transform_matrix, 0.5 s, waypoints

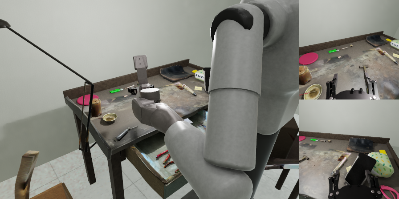R 360 -351 169, 94 21 -28, 22 -98 -1, 70. L 420 183 180, 84 -49 -24, -49 -87 8, 70. Camera -220 626 542, 70 -54 -48, -61 -79 0
right matrix: 0.278 0.220 0.935 0.360 0.050 -0.975 0.214 -0.351 0.959 -0.013 -0.282 0.169; gripper: 0.070
left matrix: 0.246 -0.487 0.838 0.420 -0.051 -0.870 -0.490 0.183 0.968 0.077 -0.239 0.180; gripper: 0.070

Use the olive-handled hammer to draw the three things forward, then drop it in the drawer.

left matrix: 0.358 -0.620 0.698 0.389 -0.226 -0.783 -0.579 0.102 0.906 0.049 -0.421 0.117
